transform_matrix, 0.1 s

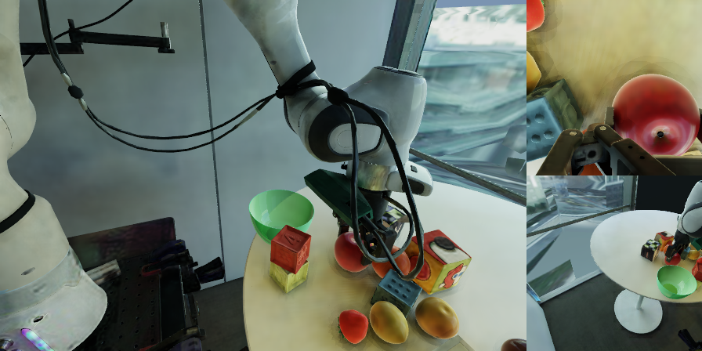R 547 -77 47, 0 0 -100, 0 100 0, 72. Camera 226 -362 429, 33 81 -48, 93 -36 2
matrix: -1.000 -0.002 0.003 0.547 -0.002 1.000 0.002 -0.077 -0.003 0.002 -1.000 0.047; gripper: 0.072

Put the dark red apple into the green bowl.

matrix: -1.000 -0.008 -0.001 0.545 -0.008 1.000 0.003 -0.074 0.001 0.003 -1.000 0.110; gripper: 0.032
